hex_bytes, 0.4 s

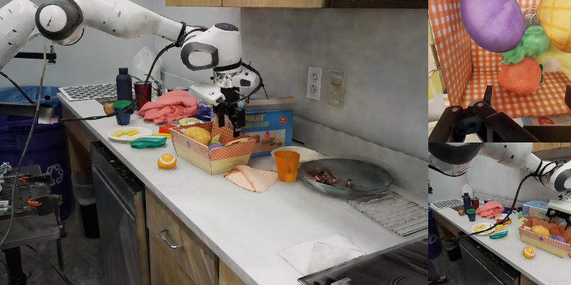R 49 397 1374, 4 97 23, -55 -17 82, 80. Camera 508, 0 30 95, 100 0 0

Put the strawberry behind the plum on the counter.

86580490A7FD809806192
